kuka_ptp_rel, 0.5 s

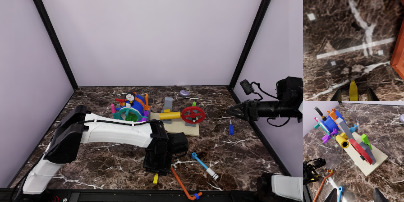R joints -12 64 53 -54 -58 -36, 261 -326 218, 46 75 -47, 66 -64 -38, 47. L joints -76 132 106 -64 0 -63, 106 -31 13, -1 1 -100, -22 -97 0, 35. Camera -173 -25 634, 76 3 -65, 2 -100 -2

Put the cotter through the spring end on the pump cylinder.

L: PTP_REL {A1 0.04, A2 0.01, A3 -0.20, A4 0.42, A5 0.03, A6 0.05}
L: GRIP(0.0)
